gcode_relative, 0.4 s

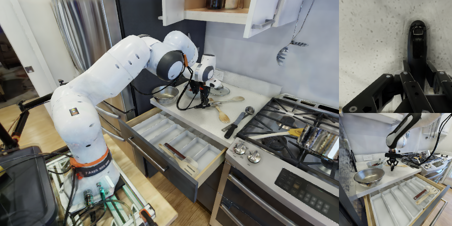R 744 91 13, 0 1 -100, 59 81 0, 27. Camera -41 -505 637, 52 63 -58, 76 -64 -2

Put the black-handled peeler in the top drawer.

G91 G1 X-47.4 Y6.9 Z55.1 A0.5 B1.4 C6.1 S0.0
